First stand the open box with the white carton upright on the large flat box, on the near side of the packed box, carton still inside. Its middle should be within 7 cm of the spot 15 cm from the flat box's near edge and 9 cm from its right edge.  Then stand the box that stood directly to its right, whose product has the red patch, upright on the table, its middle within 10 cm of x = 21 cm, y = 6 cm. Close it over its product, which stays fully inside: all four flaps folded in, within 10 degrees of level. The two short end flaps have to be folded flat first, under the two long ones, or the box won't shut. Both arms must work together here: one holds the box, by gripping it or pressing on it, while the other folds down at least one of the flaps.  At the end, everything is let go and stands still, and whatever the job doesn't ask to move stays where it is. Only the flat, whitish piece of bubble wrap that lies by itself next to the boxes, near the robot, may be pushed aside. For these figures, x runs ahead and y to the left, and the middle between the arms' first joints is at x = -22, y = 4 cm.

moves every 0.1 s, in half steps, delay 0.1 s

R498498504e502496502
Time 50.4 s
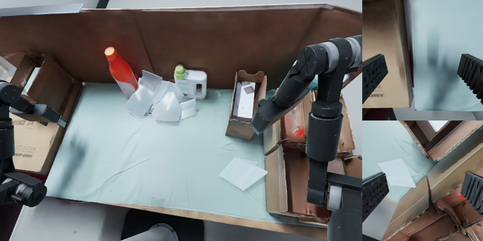C565 R555648315501600499582500558080e580637263 L342679338500600500599500488080e333660271

R496492518504502498500e511482507
R492488537510508495500e521468514
R489482549512512495500e530452517
R488480557512514495500e536438521
R490478563514520495500e544424520
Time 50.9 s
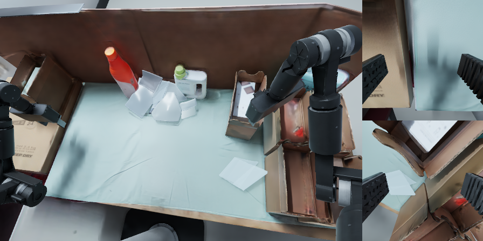C565 R552646324502600506586495550080e584630265 L342679338500600500599500488080e333660271

R494480561514526497500e550416517
R503484556512530499500e553410511
R513490551510536501500e553408505
R527490548510540503500e552406499
R538492541508542503500e549410491
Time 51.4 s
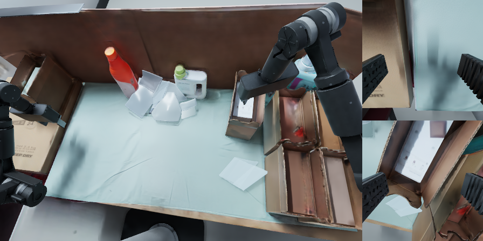C565 R550644340503599516598494521080e596610268 L342679338500600500599500488080e333660271

R545494534507544505500e545418488
R549494527507540505500e539428484
R548494521506534503500e532440483
R542494514506526501500e525454486
R529494507504516500500e515472490
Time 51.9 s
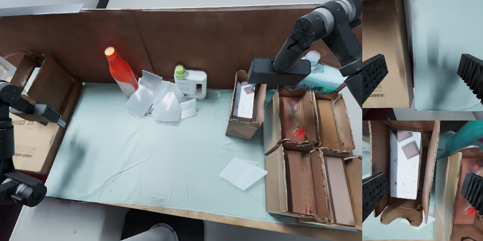C565 R559643348503598521599500484080e606592265 L342679338500600500599500488080e333660271

R514496501e506488495
R504498500
hold
hold
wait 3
R499512488502500500460
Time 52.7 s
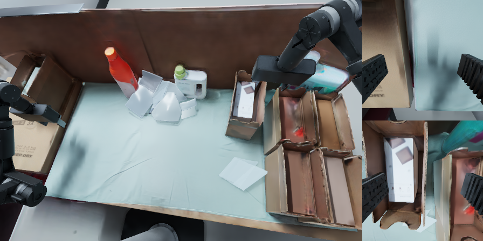C565 R562642349505597522598500479080e608589264 L342679338500600500599500488080e333660271

R496526476504500500460
R497534468504502498460
R495538464504502498474
R495538464504502500486
R497538464504502500495
